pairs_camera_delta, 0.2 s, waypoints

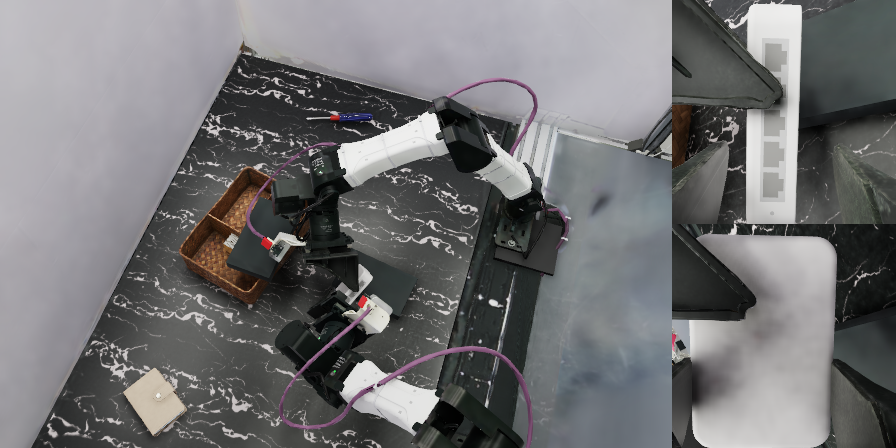R 21 108 1129, 7 98 18, -15 -17 97, 67. L 18 149 1112, 34 -65 68, 78 60 19, 56. Camera 1166, 0 -46 -89

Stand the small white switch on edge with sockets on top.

R: position x=+0 y=+0 z=+0 rotation rx=-0.1 ry=+0.0 rz=+0.0 grip=-41 | L: position x=-2 y=-5 z=+0 rotation rx=+0.7 ry=-1.0 rz=+0.6 grip=-1
